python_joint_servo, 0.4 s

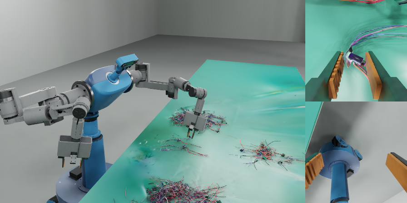R joints 59 14 -108 -73 -115 -100, 393 -489 145, -30 0 -95, -67 -72 20, 68. L joints -44 76 -45 -103 91 53, 623 268 29, -15 -19 -97, -98 -11 18, 23. Base. Camera 1283 -1183 840, -51 79 -34, 84 55 0
right.servo_j([1.024, 0.239, -1.890, -1.268, -2.008, -1.742])
right.gripper.move(0.068)
left.servo_j([-0.771, 1.321, -0.781, -1.800, 1.584, 0.918])
left.gripper.move(0.023)
base.move(0.000, 0.000, 0.000)

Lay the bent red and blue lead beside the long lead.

left.gripper.move(0.038)
